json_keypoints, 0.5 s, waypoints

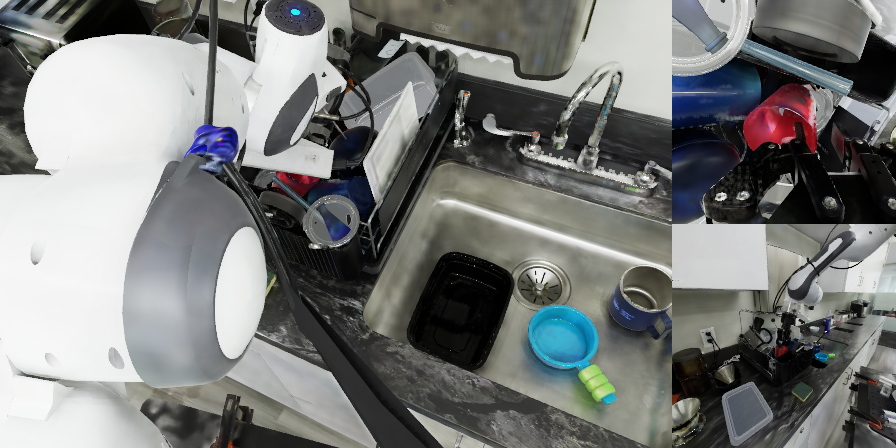R 565 132 330, 8 31 -95, -18 94 29, 32. Camera 50 -221 1046, 48 26 -83, 27 -95 -14
{"arm": {"points": [555.7, 94.6, 443.2, 570.0, 107.5, 321.9, 560.5, 156.4, 337.2]}}

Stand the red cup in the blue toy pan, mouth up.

{"arm": {"points": [565.1, 98.5, 428.9, 580.8, 113.2, 308.3, 571.9, 159.2, 322.7]}}
